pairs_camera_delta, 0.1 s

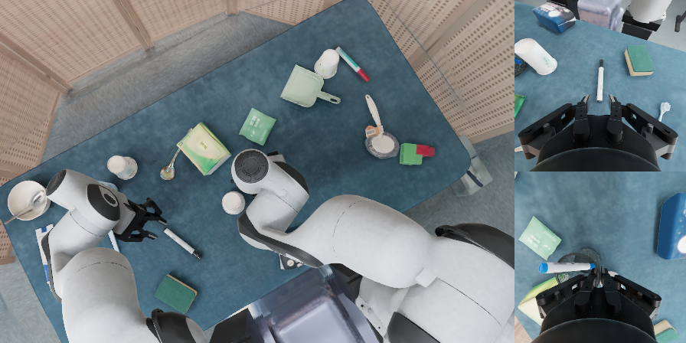R -13 32 1053, 0 13 99, 27 95 -12, 6. L -294 166 1059, 48 43 77, -57 81 -11, 38. Camera 1141, 0 -12 -99

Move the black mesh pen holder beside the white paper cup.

R: position x=-1 y=+1 z=+5 rotation rx=+0.5 ry=-0.1 rz=-0.1 grip=-6 | L: position x=+1 y=+5 z=+6 rotation rx=-1.3 ry=+2.3 rz=+2.2 grip=+1
